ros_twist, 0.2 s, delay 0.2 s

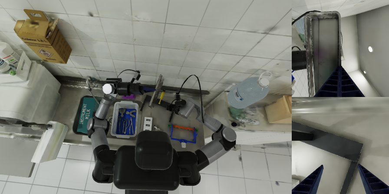R 402 -197 196, 33 19 -92, 0 -98 -20, 71. L 417 -38 530, -5 -97 23, -14 23 96, 3. Camera 53 12 1326, 37 0 -93, 2 -100 1

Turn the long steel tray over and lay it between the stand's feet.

right_twist: {linear: {x: -0.002, y: 0.001, z: -0.002}, angular: {x: 0.00, y: 0.00, z: 0.00}}
right_gripper: {position: 0.068}
left_twist: {linear: {x: 0.000, y: 0.000, z: 0.000}, angular: {x: 0.00, y: 0.00, z: 0.00}}
left_gripper: {position: 0.000}
